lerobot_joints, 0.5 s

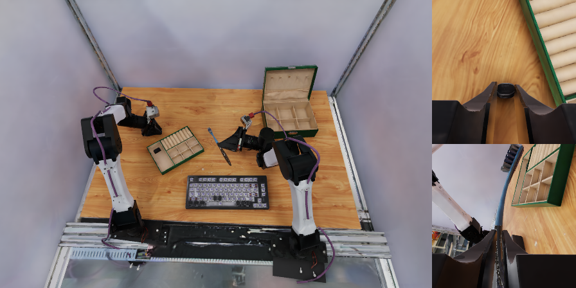R joints 22 131 59 77 -60 75, 360 17 98, 13 99 4, 32 -1 -95, 8. L joints 18 127 90 -47 56 83, 445 323 25, 31 -77 -56, -93 -37 1, 19. Camera -146 -47 954, 50 9 -86, 13 -99 -3
{"right_j1.pos": 21.8, "right_j2.pos": 130.9, "right_j3.pos": 58.9, "right_j4.pos": 76.6, "right_j5.pos": -60.3, "right_j6.pos": 74.7, "right_grip.pos": 10, "left_j1.pos": 17.5, "left_j2.pos": 127.4, "left_j3.pos": 89.8, "left_j4.pos": -46.5, "left_j5.pos": 56.3, "left_j6.pos": 82.9, "left_grip.pos": 22}

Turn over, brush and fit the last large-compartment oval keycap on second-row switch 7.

{"right_j1.pos": 21.8, "right_j2.pos": 130.9, "right_j3.pos": 58.9, "right_j4.pos": 76.6, "right_j5.pos": -60.3, "right_j6.pos": 74.7, "right_grip.pos": 0, "left_j1.pos": 18.0, "left_j2.pos": 128.6, "left_j3.pos": 90.3, "left_j4.pos": -46.1, "left_j5.pos": 57.0, "left_j6.pos": 82.5, "left_grip.pos": 0}
